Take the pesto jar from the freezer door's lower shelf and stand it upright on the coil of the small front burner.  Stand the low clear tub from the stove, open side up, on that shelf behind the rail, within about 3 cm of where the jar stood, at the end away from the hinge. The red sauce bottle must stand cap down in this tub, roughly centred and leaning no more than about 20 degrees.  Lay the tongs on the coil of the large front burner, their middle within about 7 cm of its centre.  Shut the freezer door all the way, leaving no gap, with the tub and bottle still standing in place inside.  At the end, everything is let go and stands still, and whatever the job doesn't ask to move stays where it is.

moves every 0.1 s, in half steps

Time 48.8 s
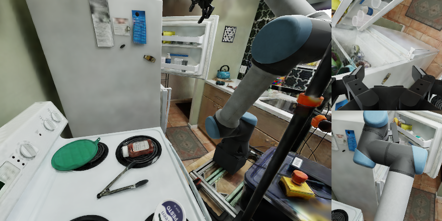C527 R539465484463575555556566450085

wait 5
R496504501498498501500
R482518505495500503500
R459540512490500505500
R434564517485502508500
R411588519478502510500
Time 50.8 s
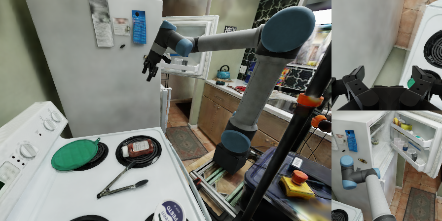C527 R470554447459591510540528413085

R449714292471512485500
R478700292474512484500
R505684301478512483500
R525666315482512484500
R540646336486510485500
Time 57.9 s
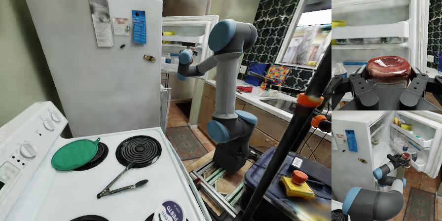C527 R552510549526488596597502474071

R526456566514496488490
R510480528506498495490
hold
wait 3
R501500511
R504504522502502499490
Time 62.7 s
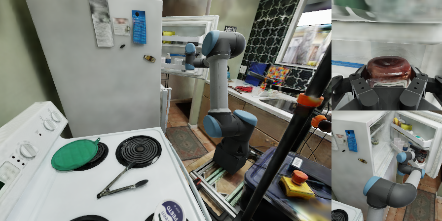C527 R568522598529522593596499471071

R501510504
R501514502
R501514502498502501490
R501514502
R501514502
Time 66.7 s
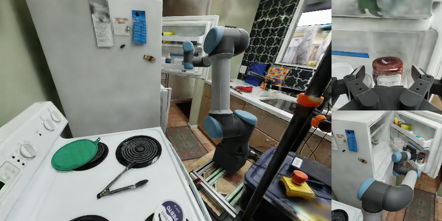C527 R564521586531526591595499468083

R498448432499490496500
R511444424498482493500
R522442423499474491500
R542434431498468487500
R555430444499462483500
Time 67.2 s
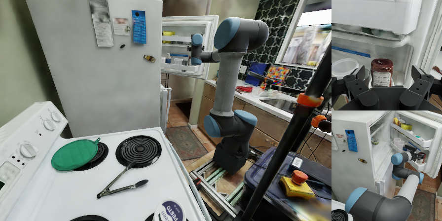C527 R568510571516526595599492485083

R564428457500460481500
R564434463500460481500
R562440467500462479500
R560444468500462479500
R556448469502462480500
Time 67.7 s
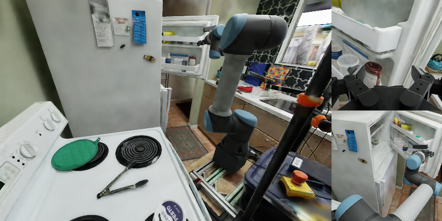C527 R581497563490526596596477516083

R554450468504462480500
R554452468506462479500
R553454470506460479500
R535468481504474487500
R516480490504490495500
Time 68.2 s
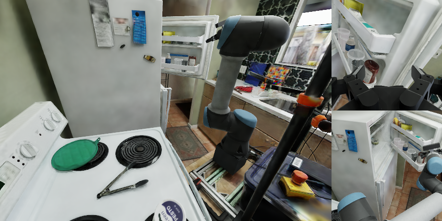C527 R591489558468527591584464540083

R501492496
R501492496
R501494498
R501494498
R501496498
R501496498
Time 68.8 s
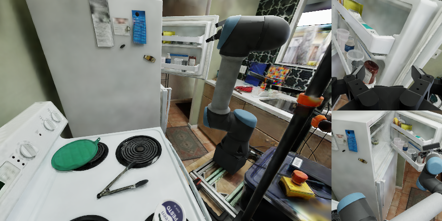C527 R591488558469526591585464539083

hold
hold
hold
R523482513507494485460
R542464526515488473460
R560450537520484462460
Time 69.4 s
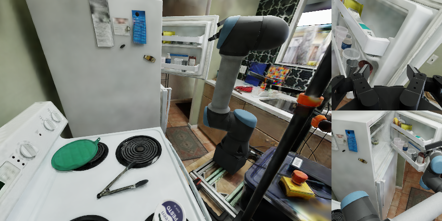C527 R595484560467524591578453540060

R558452537521484465460
R560454537520484462460
R560456537519484464460
R560454542520484462472
R558452543521484465487
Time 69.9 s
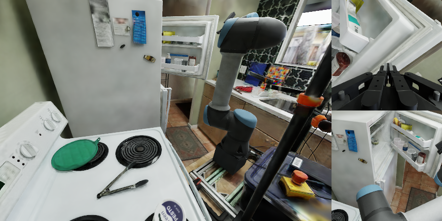C527 R608473568462519591556427539002

R554450550521482465500
R552448556521482467500
R546444569520480469500
R541440577522480469499
R530440585521480473499
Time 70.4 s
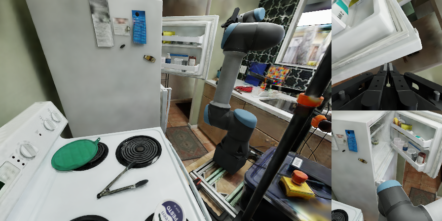C527 R619459582453515587529409531001

R526440585520480475499
R520444586519480479499
R517444587520480477499
R501464565513486485499
R488482545507492490499
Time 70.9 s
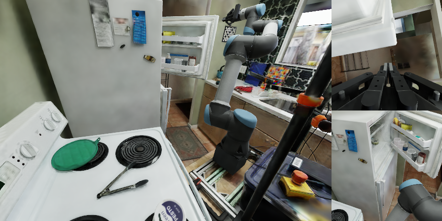C527 R622447599444511582510403520001

R477496528503496497499
R477494528503496497499
R483498522
R479502508
R473506498
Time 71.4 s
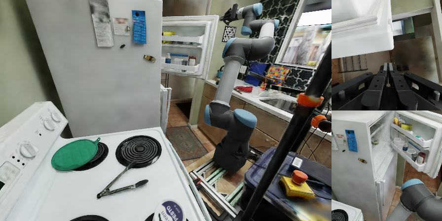C527 R618445602443510582508402518001

R465504491
R465502491498498499499
R468502490
R471502485
R475502478499500498499
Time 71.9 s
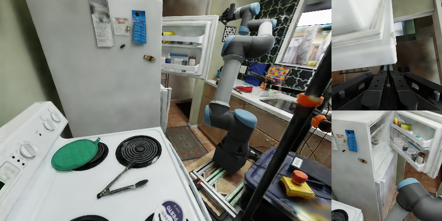C527 R613446600443511581508402519001

R475502471
R478502470
R478502470498500499499
R478500470
R477502472
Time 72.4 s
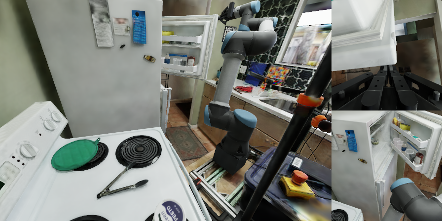C527 R609446593443513581506402520001

R479502475
R479502475498500499499
R479502473
R477502472496500499499
R477502472
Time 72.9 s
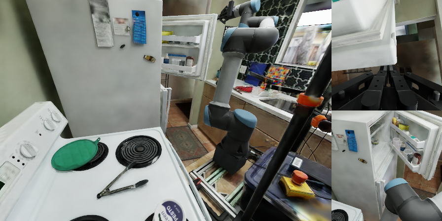C527 R605446587444514581506402521001

R477502472
R477502472498500499499
R475502471
R479502475
R479504475498500499499
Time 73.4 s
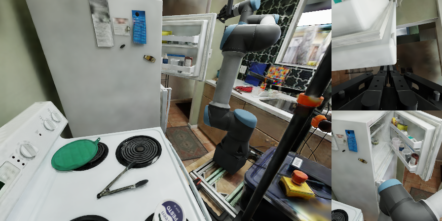C527 R601446581444515581506403522001

R477502474
R475502471497500497499
R475502471
R477504472
R475504473498500499499
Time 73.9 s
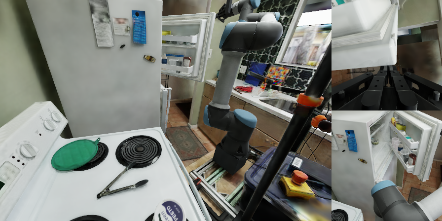C527 R597446575445517581504403524001

R475502473
R476502476
R478504476498500499499
R476504476
R475504473496500499499
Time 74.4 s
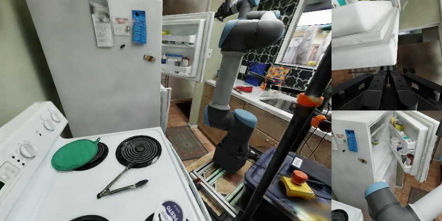C527 R593446570445519582504403525001

R475502473
R475502473
R475504473498500499499
R475504473
R476504476
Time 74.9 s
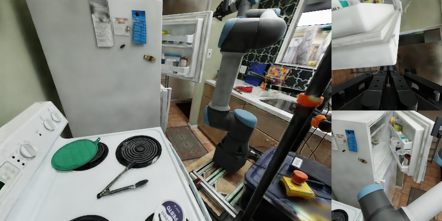C527 R588446564446520582503403526001

R475504478496500499499
R474504477
R472502475
R474504475
R474504475498500499499
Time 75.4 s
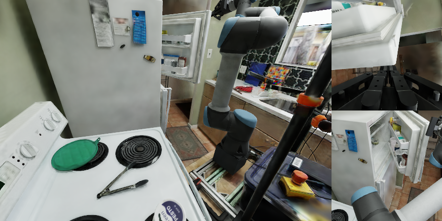C527 R583446558446522581503404527001

R474504475
R472502475496502499499
R475504478
R475504480
R473504479
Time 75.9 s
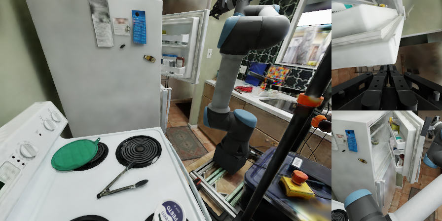C527 R578446553447523582502404529001

R472504477498502499499
R472504475
R472504475
R472504477498502499499
R472504477
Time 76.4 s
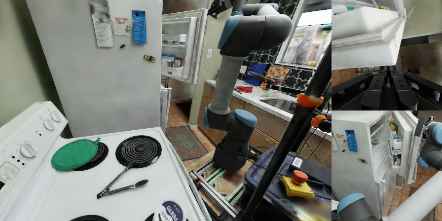C527 R573447548449524583502404529001

R475504480
R475504480498502499499
R475504480498504499499
R471502479
R471504479498504501499
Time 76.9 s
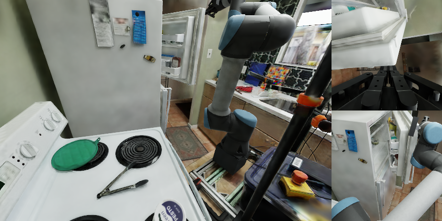C527 R568447543452525584502405530001

R471504479
R472504477498504499499
R472502477500504500499
R473502479
R472504481500504500499
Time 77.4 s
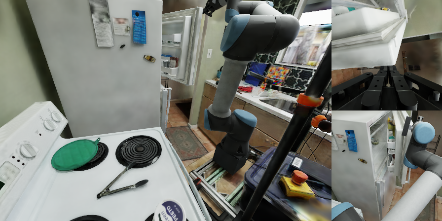C527 R562447538454525585504405530001

R472504481
R470504480498504499499
R470504480
R469504480498504501499
R469504478498504499499
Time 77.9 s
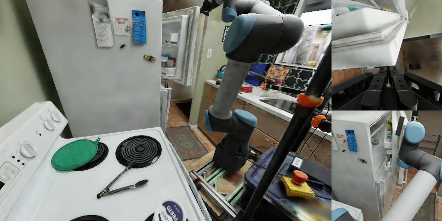C527 R556447534457526586504405531001

R471504479
R474504482498504499499
R472504483
R470504482498504499499
R469502480
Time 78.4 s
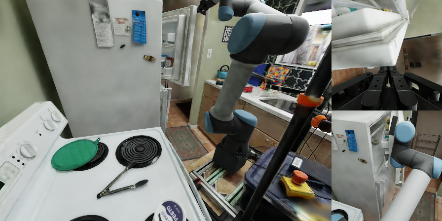C527 R551447530460527588505405531001

R470504480501504498499
R470502480
R468504482501504498499
R468502482
R472502483498504499499
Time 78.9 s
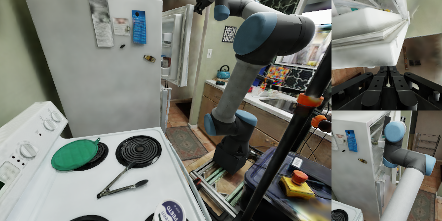C527 R545447526463527589504405531001

R472500483499502498499
R469502484
R467502484501502496499
R467502484
R467502484499504496499
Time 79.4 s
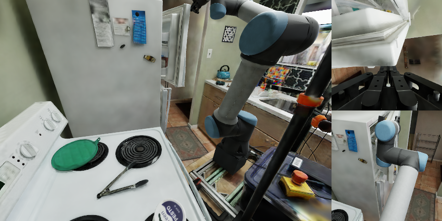C527 R539447522466528590503405531001

R467502484
R467502486499502496499
R471502487501502496499
R471502487
R469502486501502496499
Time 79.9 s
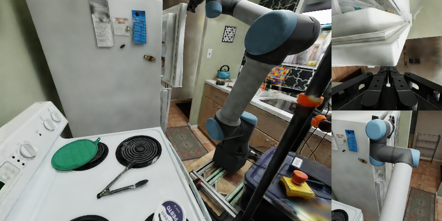C527 R533447519469528591501405530001

R467500486499502496499
R464500487
R467500486499502496499
R465502485501502496499
R467502486501504496499
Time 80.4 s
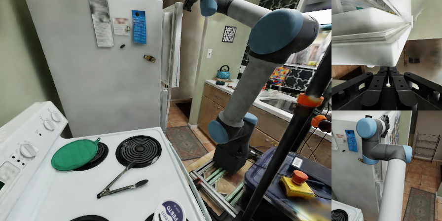C527 R526447516472529591499405530001

R468504488499502496499
R472502489
R474502490499502496499
R475502492
R475502492
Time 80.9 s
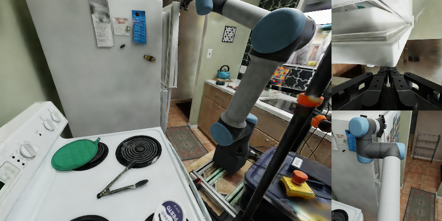C527 R521447513475530592497405530001

R475504492499500498499
R475504492
R477504493
R479504494
R481504494501500498499
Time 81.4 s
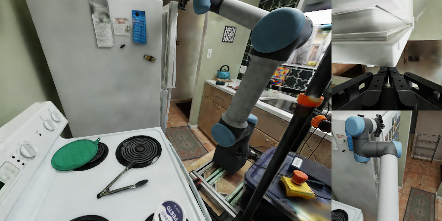C527 R518447512476530592496405530001

R481504494
R481504494
R483504495
R487504496
R488502498
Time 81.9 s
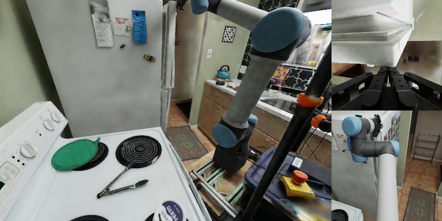C527 R516447511476530593496405529001

R488502498499500498499
R488502498
R489504496
R490504497
R490504497
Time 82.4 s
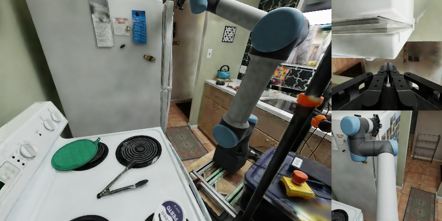C527 R514447511477530593495405530001

R490502497
R490502497
R490502497
R490504499499500498499
R490504499
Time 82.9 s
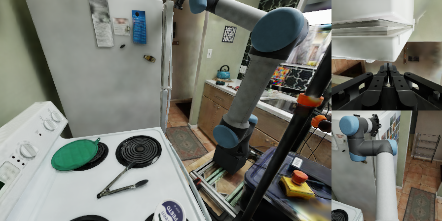C527 R513447510477530593494405530001

R490504499
R492504498
R494502498
R496502499
R496502501
R496504501
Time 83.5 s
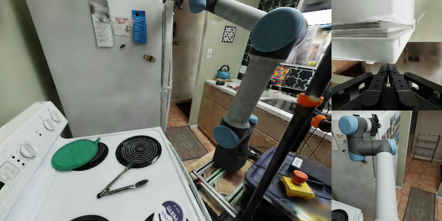C527 R512447510477531592494405530001

R496502501
R498502499
hold
R512490487500500500540
R524476476500500500540
R531462461500500500540
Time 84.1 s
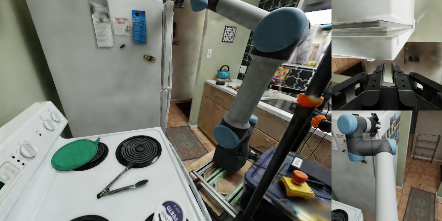C527 R514445507477531592494405530020

R531458455502500501540
R525450441502502501540
R522448429502502501540
R518442422500500500535
R520444422500500500524
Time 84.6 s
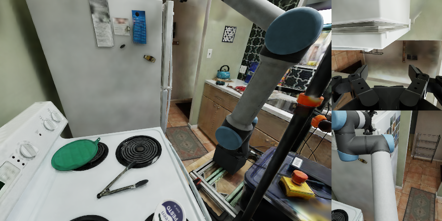C527 R519434493478531593494405530079

R513462450500500500512
R507482477
R502496499
hold
hold
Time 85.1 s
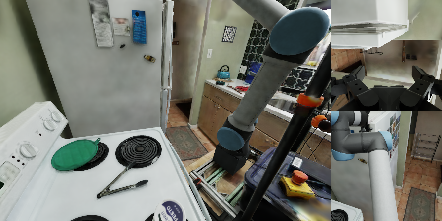C527 R520431489478531593494405530084

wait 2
R496504501501498498500
R479514500498494493500
R454532499496488484500
R428552495495480475500
R405572490495472467500
R384592483495464461500
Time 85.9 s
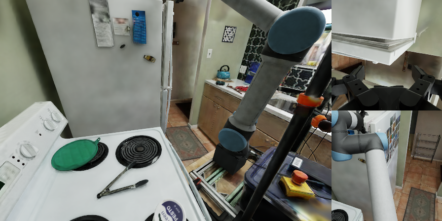C527 R507440488471537588474408530084

R365610471495458455500
R350628458495452448500
R340644440494446444500
R334662422497438441500
R334676401498432439500
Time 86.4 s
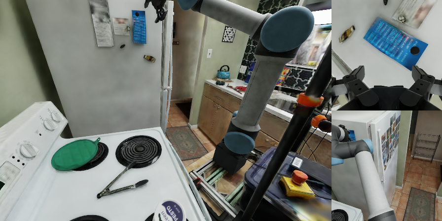C527 R473470476457555572431429513084

R337688379501428435500
R345696356503424436500
R358706335505418437500
R374714317504414439500
R393716304504412439500
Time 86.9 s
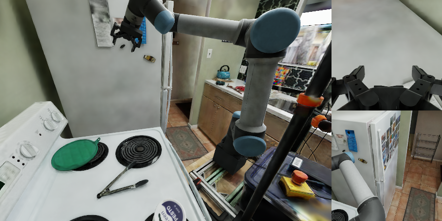C527 R441515441453576545414470460084

R417718293506410441500
R454642363503442463500
R470642359504442466500
R482652342503436463500
R488706281505410451500
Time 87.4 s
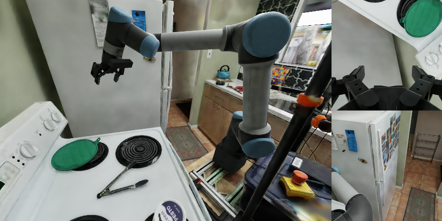C527 R431552403462590523444498417084

R510698285503412455500
R529688296502414459500
R547676307502420461500
R559662323499424464500
R566648338499432468500
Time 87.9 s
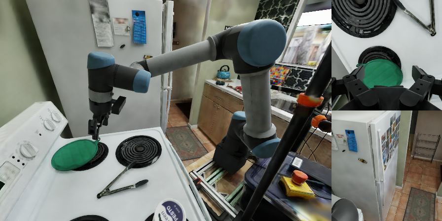C527 R439591360482598506505507400084

R570632360498438472500
R571614379499446475500
R566598401498454479500
R558578421497462482500
R545560443498472487500
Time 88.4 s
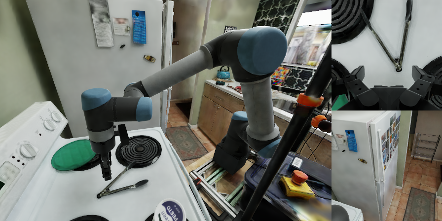C527 R452612336497600500542501409084

R530536465499482491500
R515520484499492496500
R508510494
R505508497
R504506499
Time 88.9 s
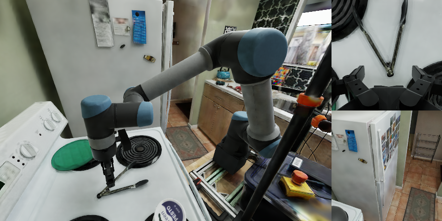C527 R455615333500600500547500412084

R502506499
R502504499
hold
hold
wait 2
R501532502500492500500
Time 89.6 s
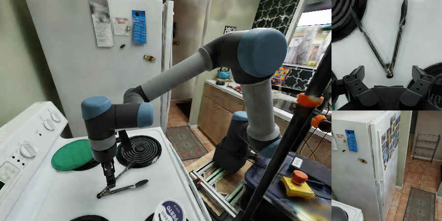C527 R455617333500600500548500412084

R508590509500474500500
R515616513500466500500
R511578512500476500500
R504526507500492500500
R499502504
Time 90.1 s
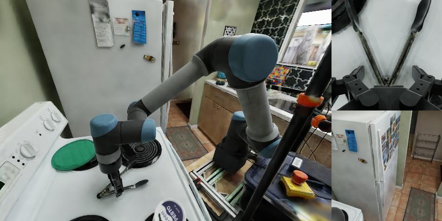C527 R457631334500600500561500421084

R499502504
R499500504
R499500504
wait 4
R499500502500500500460
R499500502500500500460
R500500500500500500460
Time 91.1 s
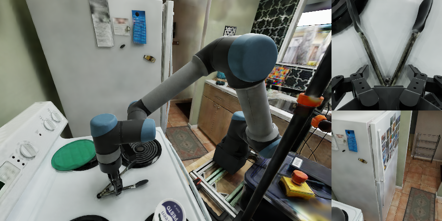C527 R457631335500600500561500421062

R500500500500500500460
R500500500500500500460
R500500500500500500460
R500500500500500500470
R500500500500500500482
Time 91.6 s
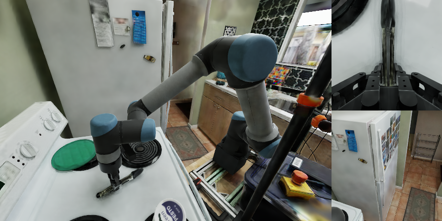C527 R457631335500600500561500421018

R501468504500500500481
R501438509500500500481
R507418544
R510420576
R514422605
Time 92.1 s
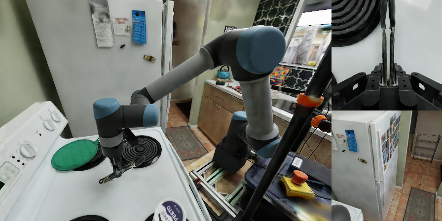C527 R459619344501600500561499421018

R513420607
R515422609
R516422610
R510450570
R505476531
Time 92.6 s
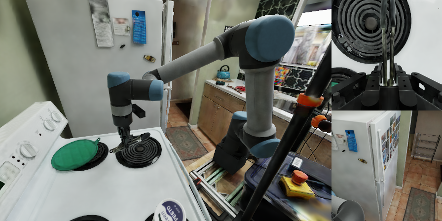C527 R462604365500600500561499421018

hold
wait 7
R499530525
R504596581
R519652629
R525642623
